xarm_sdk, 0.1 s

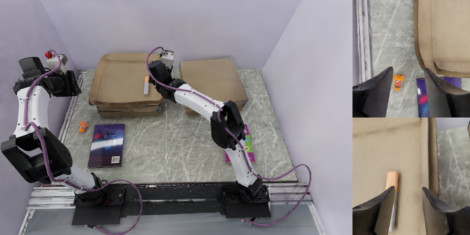R 517 71 192, 92 13 -37, 3 -96 -27, 39. L 400 430 221, 73 -7 -68, -3 -100 8, 46. Camera -122 7 858, 51 -3 -86, -2 -100 2
right.set_servo_cartesian([516.6, 71.5, 192.1, -143.9, -62.9, -31.1])
right.set_gripper_position(378)
left.set_servo_cartesian([399.9, 430.1, 220.8, 173.6, -47.0, 3.1])
left.set_gripper_position(442)

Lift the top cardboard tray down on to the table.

right.set_servo_cartesian([520.4, 63.3, 207.6, -141.7, -64.4, -33.0])
right.set_gripper_position(384)
left.set_servo_cartesian([441.6, 418.1, 218.2, 170.9, -45.4, 7.4])
left.set_gripper_position(451)
